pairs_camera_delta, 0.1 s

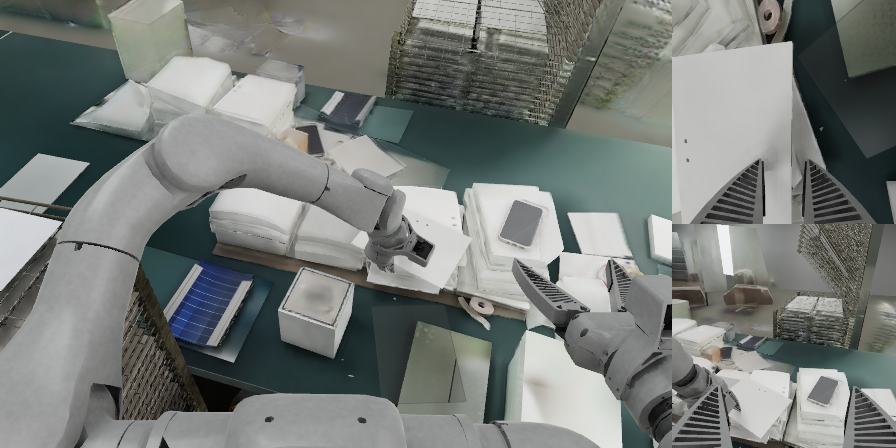R 312 60 639, -1 -48 88, 100 1 2, 119. L 135 83 1068, 20 35 91, -50 84 -21, 38. Camera 982, 3 -67 -74

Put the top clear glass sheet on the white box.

L: position x=+5 y=-1 z=+9 rotation rx=+0.0 ry=+0.2 rz=+0.0 grip=-2
